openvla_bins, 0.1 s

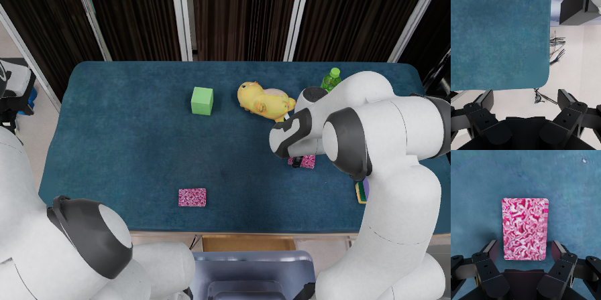R 240 17 1298, 0 51 86, -21 84 -49, 71. L -479 -52 910, 2 51 86, -2 86 -51, 85. Camera 1151, 0 -50 -87

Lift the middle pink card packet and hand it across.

128 128 128 128 128 128 204 128 128 128 128 128 128 255
